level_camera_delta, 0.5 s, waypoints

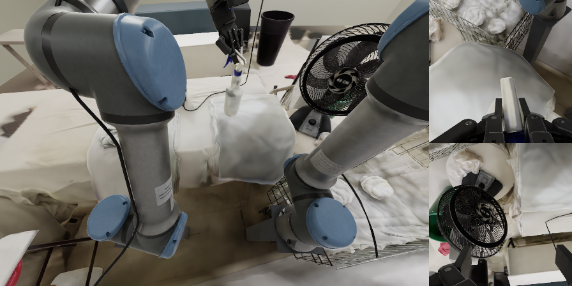R 549 -62 296, -2 88 48, -100 -2 0, 88. L 86 267 579, 42 82 -40, -69 0 -73, 19. Camera 660, -1 82 57, 100 1 0

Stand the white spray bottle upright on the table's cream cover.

L496471510500457500481
